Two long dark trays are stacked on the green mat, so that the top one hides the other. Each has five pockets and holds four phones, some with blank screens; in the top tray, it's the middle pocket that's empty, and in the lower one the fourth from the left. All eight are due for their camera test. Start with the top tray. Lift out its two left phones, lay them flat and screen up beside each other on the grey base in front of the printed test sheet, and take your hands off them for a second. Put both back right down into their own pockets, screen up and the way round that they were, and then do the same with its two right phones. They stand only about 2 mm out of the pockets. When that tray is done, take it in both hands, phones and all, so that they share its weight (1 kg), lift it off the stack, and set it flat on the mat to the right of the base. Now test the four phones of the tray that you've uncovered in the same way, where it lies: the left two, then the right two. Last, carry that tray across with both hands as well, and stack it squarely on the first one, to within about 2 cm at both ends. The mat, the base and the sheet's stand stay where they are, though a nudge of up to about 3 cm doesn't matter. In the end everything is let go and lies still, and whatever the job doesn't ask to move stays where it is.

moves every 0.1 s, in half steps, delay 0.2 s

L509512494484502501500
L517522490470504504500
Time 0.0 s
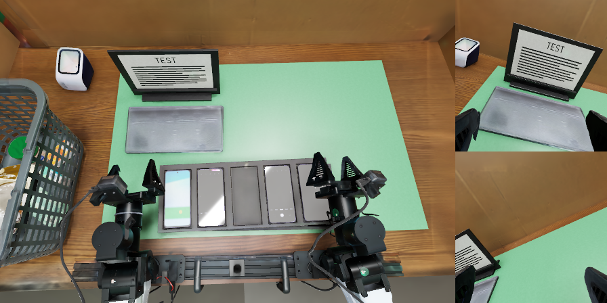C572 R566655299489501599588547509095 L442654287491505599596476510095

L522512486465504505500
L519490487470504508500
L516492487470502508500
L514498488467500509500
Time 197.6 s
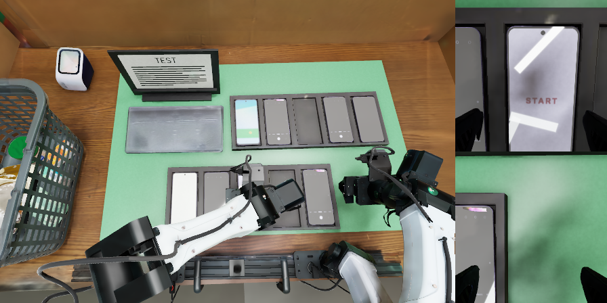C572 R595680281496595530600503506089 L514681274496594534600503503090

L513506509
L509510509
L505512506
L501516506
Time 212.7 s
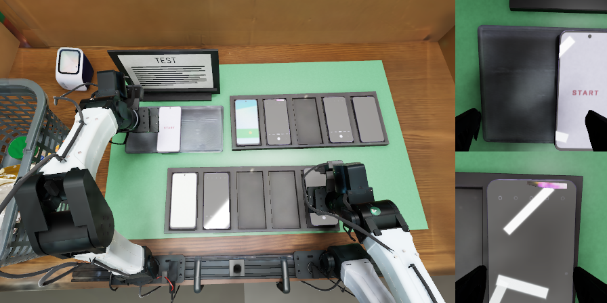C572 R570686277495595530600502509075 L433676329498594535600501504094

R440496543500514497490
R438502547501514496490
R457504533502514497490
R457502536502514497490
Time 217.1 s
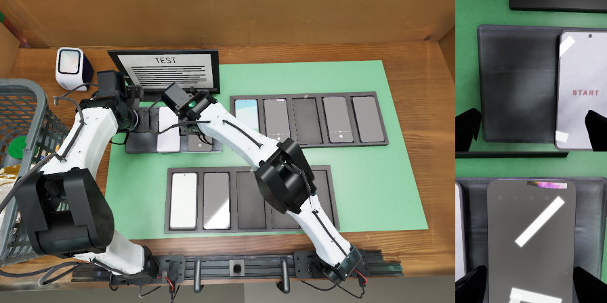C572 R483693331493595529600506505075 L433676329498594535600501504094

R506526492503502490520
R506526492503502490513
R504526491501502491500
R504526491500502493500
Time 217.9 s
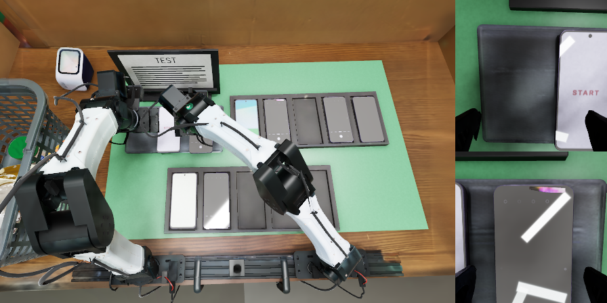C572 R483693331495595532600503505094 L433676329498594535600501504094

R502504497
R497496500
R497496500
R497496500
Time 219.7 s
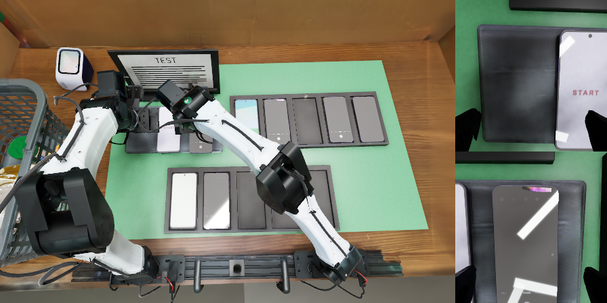C572 R485686330498595530600500504094 L433676329498594535600501504094

R500496500
R500496500
R500496500
R500496500
R496512502
R493526503
R493536503500496500500
R497544498
R503548492493496495500
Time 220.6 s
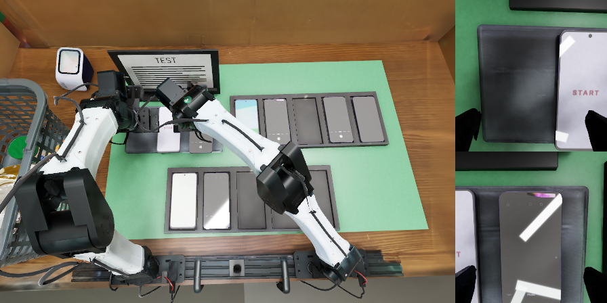C572 R483686331496595532600503504094 L433676329498594535600501504094

R503546492495498497500
R506546492495498497500
R507546490493498495500
R504540491495498497500
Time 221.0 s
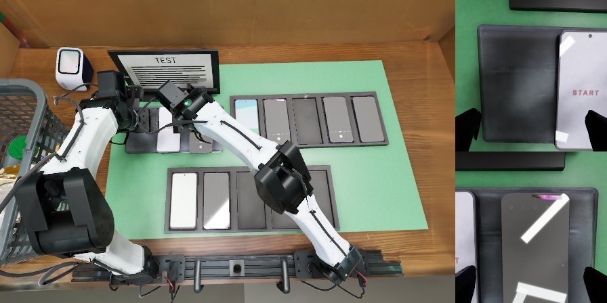C572 R482689332496595532600503505094 L433676329498594535600501504094

R503538492
R506536492493498495500
R504530491495498497500
R503526492
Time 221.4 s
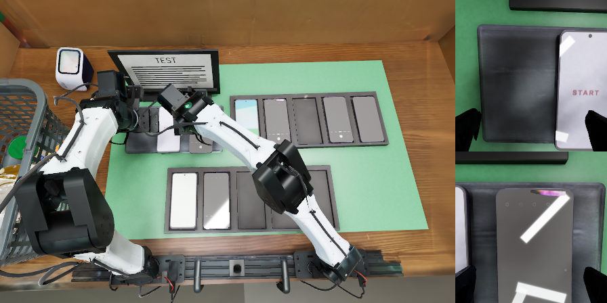C572 R483692332496595532600503505094 L433676329498594535600501504094

R503524492495498497500
R505522493495498497500
R503522492
R503520492
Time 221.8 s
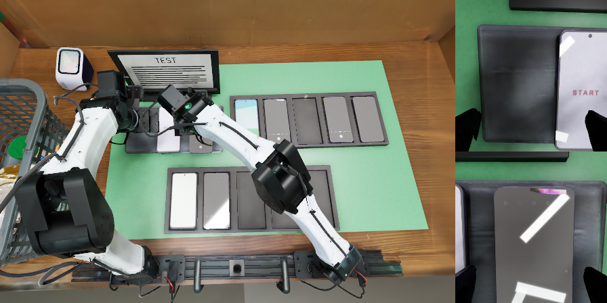C572 R483693332496595532600503505094 L433676329498594535600501504094

R503516492
R501512496
R498504499
R500500500
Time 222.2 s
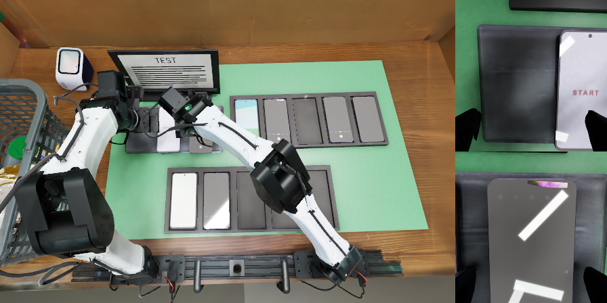C572 R483695331497595530600501505094 L433676329498594535600501504094

hold
hold
hold
R499496502
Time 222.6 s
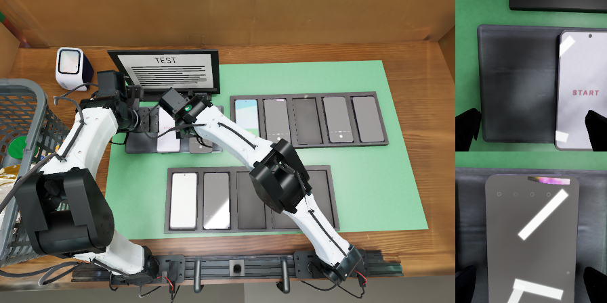C572 R483696330497595530600501506094 L433676329498594535600501504094

R499496502500500500469
R499496502500500500469
R499496502502500501486
R499496502502500501488
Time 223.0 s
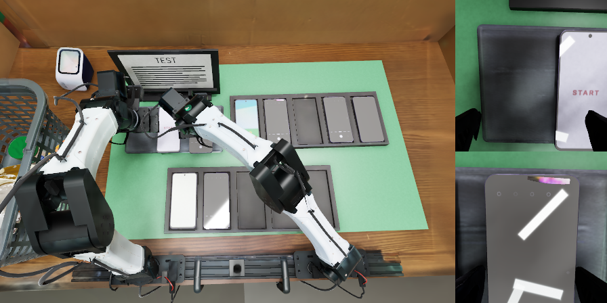C572 R483696330497595530600501506077 L433676329498594535600501504094

R499496502500500500488
R499496502500500500488
R499496502
R499496502
R499496502
R499496502
R504468498
R512438494
R513412495
R531410488507502507490
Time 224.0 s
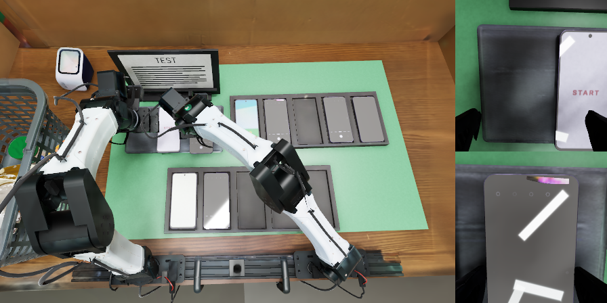C572 R485696329499596528600499506076 L433676329498594535600501504094

R547410479512502511490
R565410470512502511490
R550422481510502510490
R556438483510502510490
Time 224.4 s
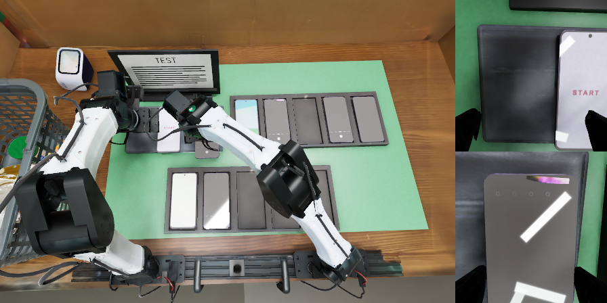C572 R490692324501597525600497507076 L433676329498594535600501504094

R568456480510504507490
R588462466507504505490
R564456482508504506490
R563452483510504507490 L528496502
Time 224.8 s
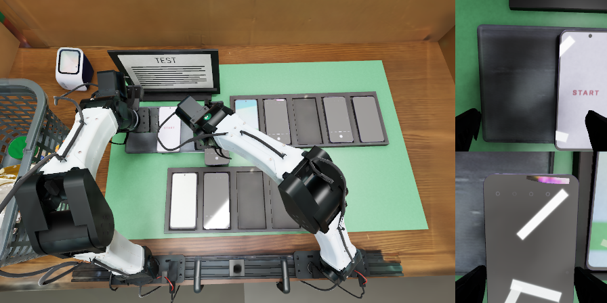C572 R499689317499597526600499508076 L433676329498594535600501504094

R567456479510502507490 L554494507
R585462467508504506490 L575492512
R564462482508504506490 L564492511
R563464481508504506490 L555502512502498501500
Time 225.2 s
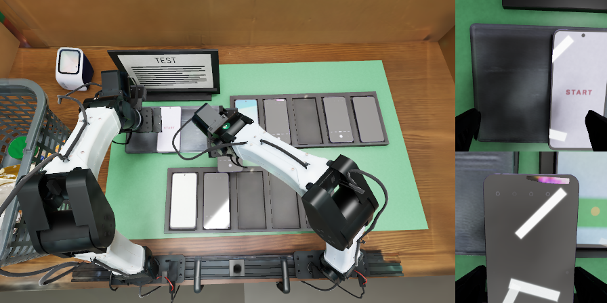C572 R508687312499597526600499508076 L437676329499594535600500503094

R567470474508502506490 L555516509
R583474463507502505490 L565524512
R562470478508504506490 L554518511
R561472480510502507490 L527524507
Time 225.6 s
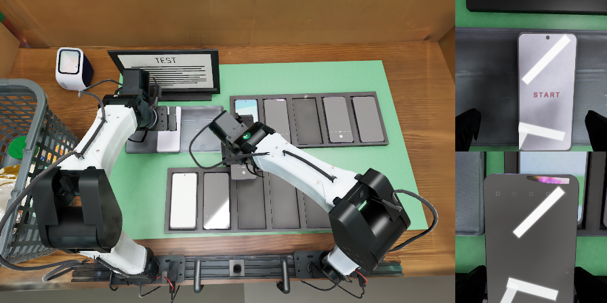C572 R518686306499597526600499507076 L448677331500594535600499502094

R568476473508502506490 L507532505502496504500
R584480461507502505490 L500544500
R562478475508504503490 L499544487497498505500
R559480476507502505490 L498548482494498505500
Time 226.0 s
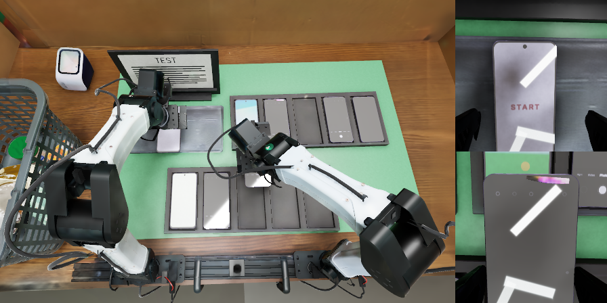C572 R528685300498596526600500507076 L453680334501593537600498502094

R566486469507502505490 L497546483495498504500
R583488459508502503490 L496550485495498504500
R560486474508502503490 L497544480493498503500
R558488473508502503490 L498532482493500503500
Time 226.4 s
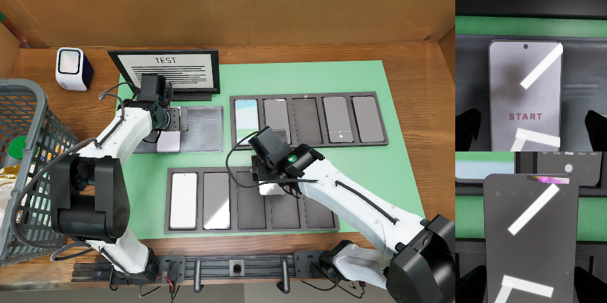C572 R538684294498596527600500507076 L452685334500593538600499503094

R569494465 L499520484
R581494455 L500516486
R558492470 L500516486
R556496469 L500516486
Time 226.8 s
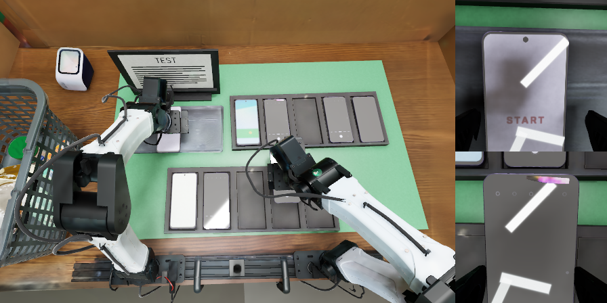C572 R548683289497596528600501506076 L452687333500593536600499503094

R567500461 L501512488
R579500451 L500508493
R555498468 L500504497
R544510472503494502490
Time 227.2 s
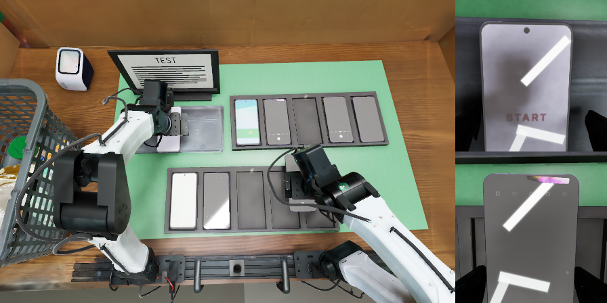C572 R559682283498596528600501504076 L452689332500594535600499503094

R541522473
R542526468
R534522473
R529518476
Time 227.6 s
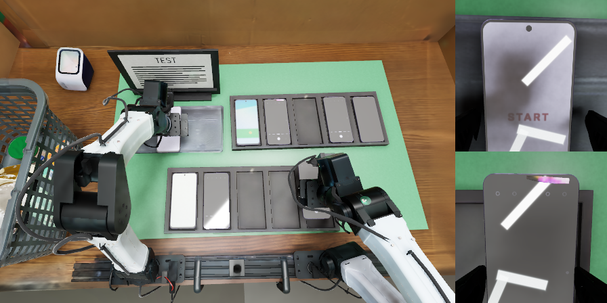C572 R567683279497596529600501504076 L452689332499594535600500503094

R521516481
R512518486
R507520490
R505522493
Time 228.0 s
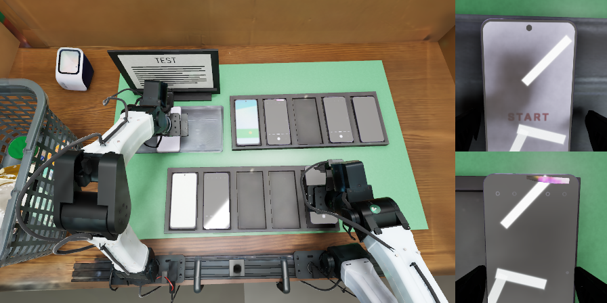C572 R572686276497596529600501506076 L452689332499594535600500503094

R504522498
R502522497
R502520497
R502514497
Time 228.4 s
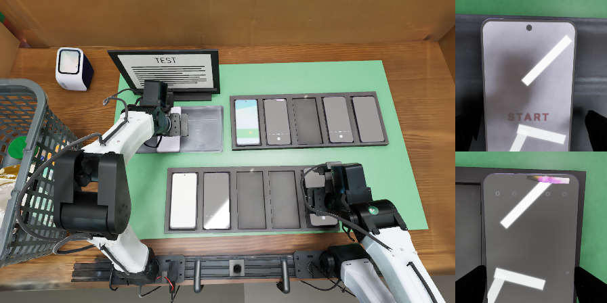C572 R572688275497596529600501508076 L452689332499594535600500503094

R504510498
R502508497
R502508497
R503508495
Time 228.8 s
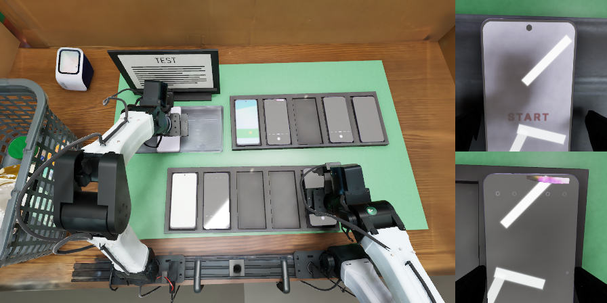C572 R572689275497596529600501508076 L452689332499594535600500503094

R502508497
R504506498
hold
hold
hold
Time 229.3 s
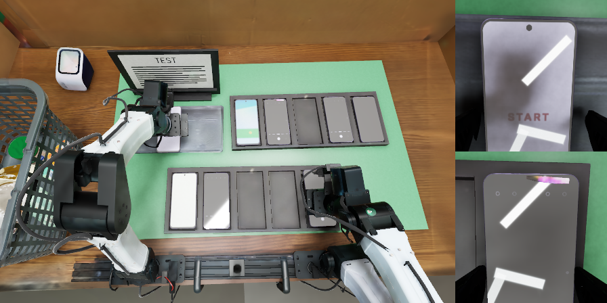C572 R572691275496596529600502507076 L452689332499594535600500503094

hold
hold
R500506500500502500490
R501510498
R501512496
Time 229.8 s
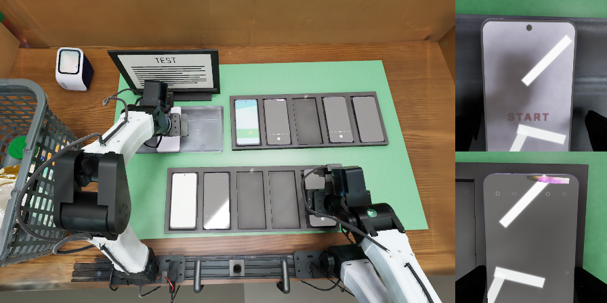C572 R572691275496595530600502506076 L452689332499594535600500503094

R501508496
R500502500
hold
hold
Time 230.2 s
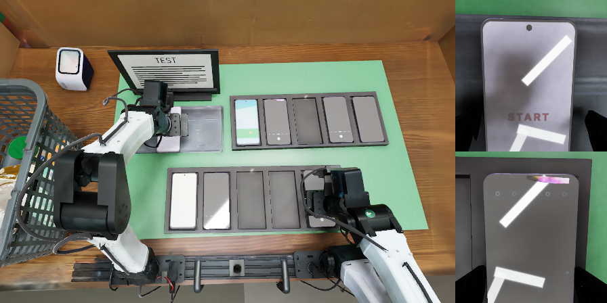C572 R572692274496595530600502506076 L452689332499594535600500503094

R500502500500504500490
R500504500
R500508500
R500510497
R501512496
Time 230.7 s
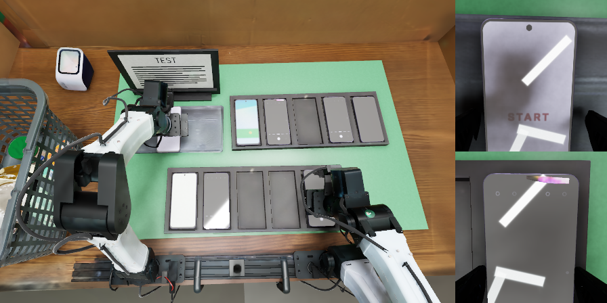C572 R572692275496595530600503505076 L452689332499594535600500503094

R501512496
R500512497
R500512497
R501510496497500498514
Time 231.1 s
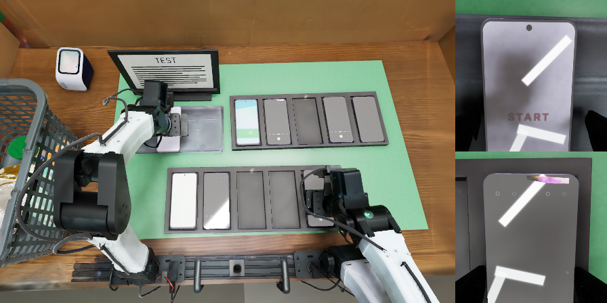C572 R572693275496595531600503504076 L452689332499594535600500503094

R501508496497500498513
R501506496497500498509
R499506494
R500506493
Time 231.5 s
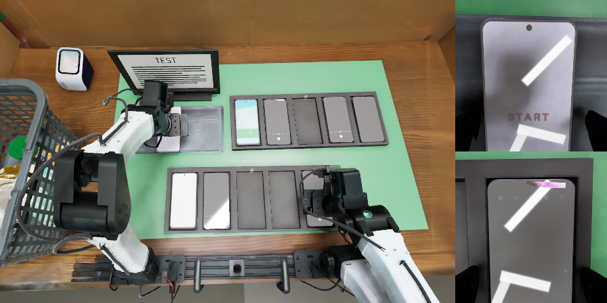C572 R572694275496595531600503504088 L452689332499594535600500503094

R502506494
R502506494
R501504496
R501504496
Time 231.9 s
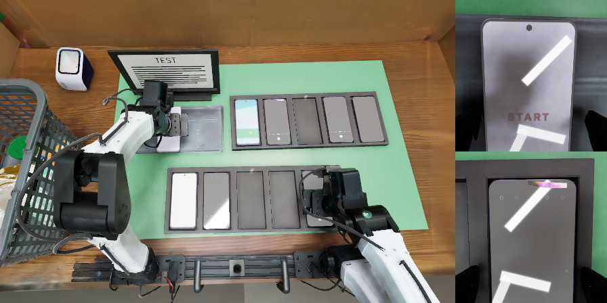C572 R572694275496595531600503504088 L452689332499594535600500503094

R502504497
R502502497
R502502497
hold
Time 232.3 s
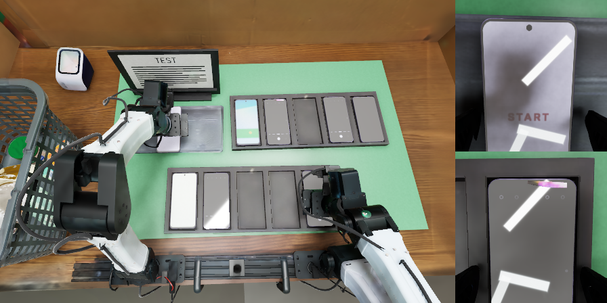C572 R572694275497595531600502504088 L452689332499594535600500503094

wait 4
R499486504502498501500 L500500500500500500469
R497472510504498501500 L500500500500500500469
R496450512 L502500501500500500485
R497430515506500502500 L502500501500500500489
R515414530510498503500 L502500501500500500489
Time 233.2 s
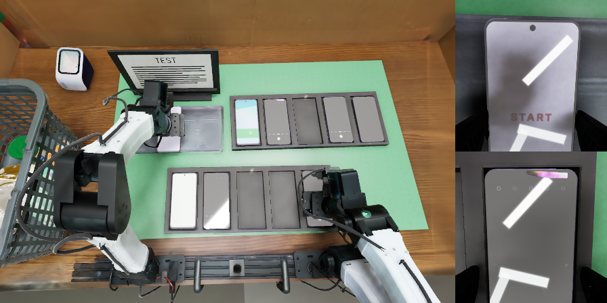C572 R572694273497596527600502504088 L452689332498594535600501504075

R537410541513498502500 L502500501500500500489
R530432534513496502500
R530456531512490504500 L505470496
R535472527509488504500 L510440493
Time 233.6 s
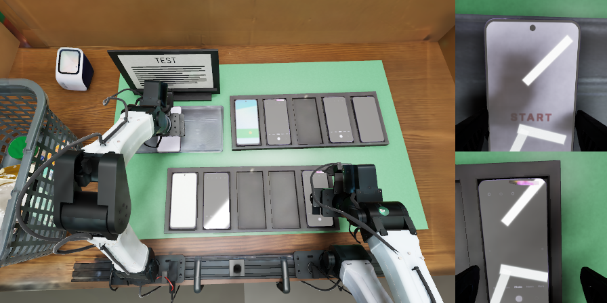C572 R577685273500596527600501500088 L452689332498594535600501504075

R547472531508488503500 L515412493
R531470532510486503500 L515412503508500499490
R533470536513484502500 L533412501517500497490
R541472536513486502500 L551414494522500496490
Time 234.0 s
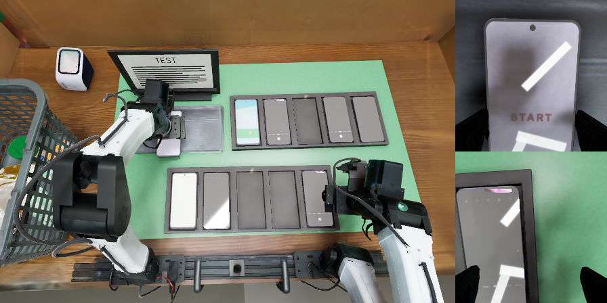C572 R584683274499597525600501499088 L452687327498596527600501504075

R553472540513488502500 L566418473520500497490
R539474535512488501500 L548436473514500498490
R520472531513488499500 L541456466511496498490
R506472529514490500500 L543466460510494500490
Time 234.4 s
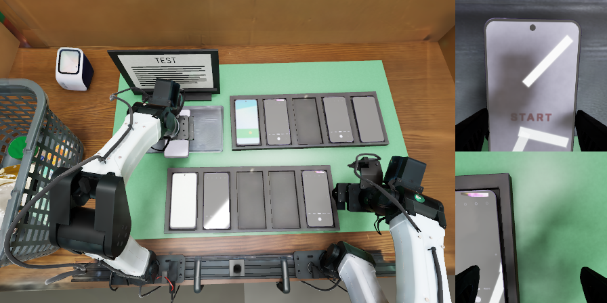C572 R592684275497597524600503500088 L461680324500595531600499501075

R505472528514492500500 L553466449510494500490
R505472528513496499500 L545460468512496496490
R505474528513496499500 L542460468512494496490
R505474528513498499500 L545464464512494496490
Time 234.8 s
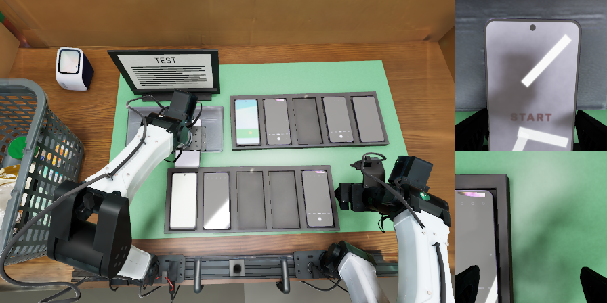C572 R593683276496597524600503504088 L470680315501595530600499500075

R502480521510498500500 L556466452511494498490
R502488511506498502500 L544466465511494498490
R501494506 L541466466512492496490
R500496503 L542468461511492498490
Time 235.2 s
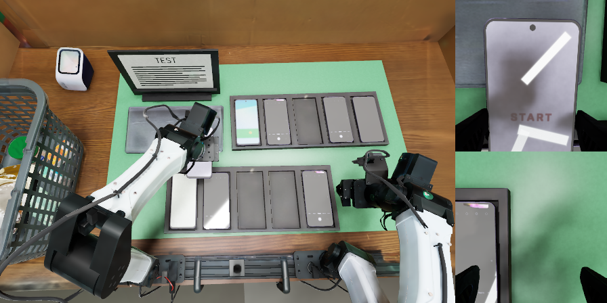C572 R593681279496596529600502505088 L480679308503595531600497500075

L554470452511494498490
L541468466512494496490
L539470466512492496490
L542470461511492498490
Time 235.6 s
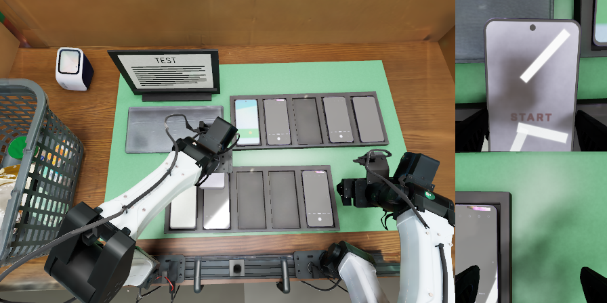C572 R593680280496595530600503505088 L489679300503595531600497499075

L554470452510492497490
L539470466511492495490
L540468472512490494490
L545468468512490494490
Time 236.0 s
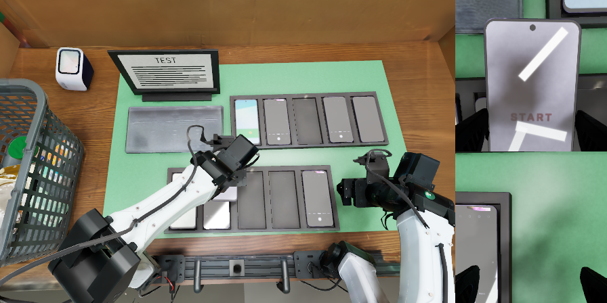C572 R593680280496595530600503505088 L498679291504595531600497499075

L557468457512494494490
L547468472512492494490
L543478481512492494490
L543484488512490494490
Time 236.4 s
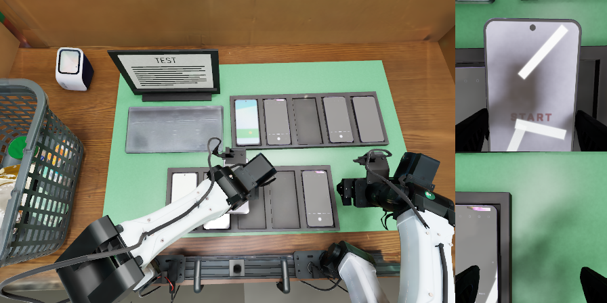C572 R593680280496595530600503505088 L506679283504595532600496499075

L545490488511494495490
L543488494512494494490
L540482502513494492490
L535478505513494492490
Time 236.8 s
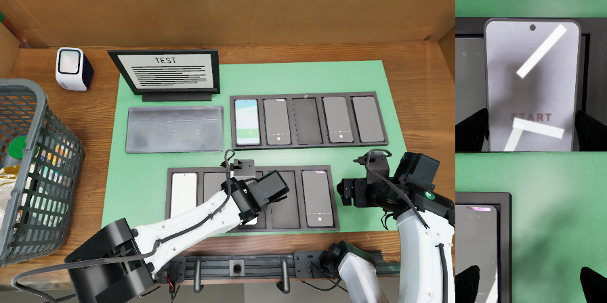C572 R593680280496595530600503505088 L510682276503595531600496500075

L528480512513496492490
L522484518512496494490
L516488519511496495490
L513492516510498497490
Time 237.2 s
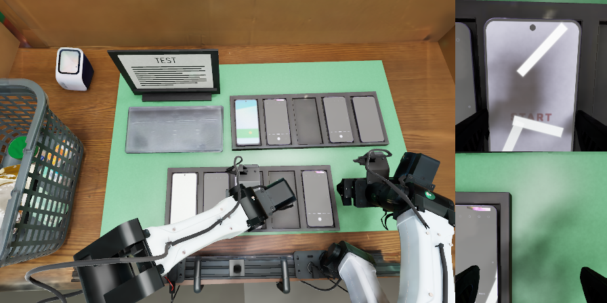C572 R593680280496595530600503505088 L514683274504595532600495501075

L511494515511498495490
L508492513510500497490
L502492511508500499490
L497492508507500500490
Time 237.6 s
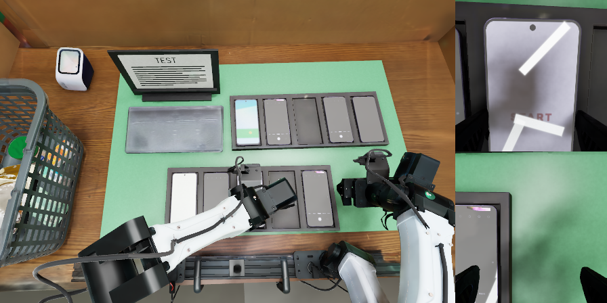C572 R593680280496595530600503505088 L516684275506594534600493502075

L497492508506500502490
L497490508506500502490
L499490509507500500490
L499490509507500500490
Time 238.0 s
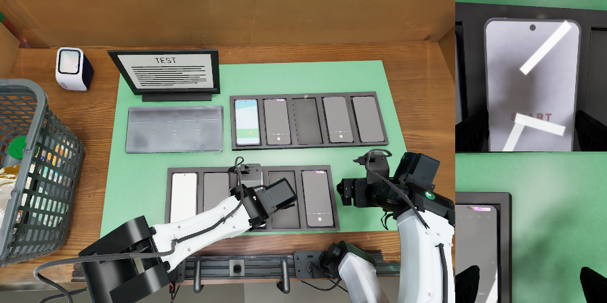C572 R593680280496595530600503505088 L516685275506594534600492502075

L498490506
L500492503
L502492501
L502494501
